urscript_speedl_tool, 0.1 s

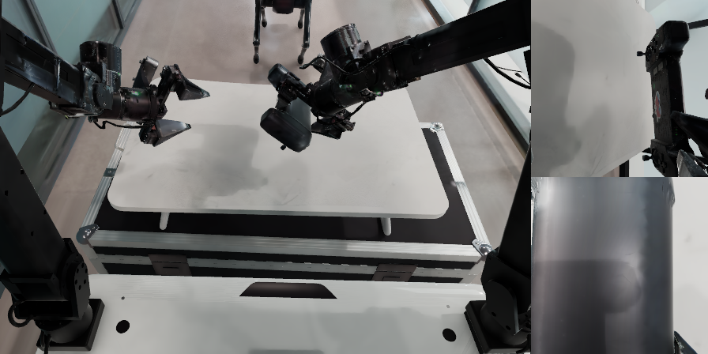R 65 484 585, -50 75 44, 80 59 -11, 79. L -132 464 577, 76 46 47, 51 -86 1, 88. Camera 619, 1 75 66, 100 -1 0

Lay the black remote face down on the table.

speedl(in_tool([-0.013, 0.020, 0.035, -0.60, 0.00, -0.37]), a=5) # right
rq_move(143) # right
speedl(in_tool([-0.003, -0.006, 0.002, 0.00, -0.03, -0.08]), a=5) # left
rq_move(0) # left
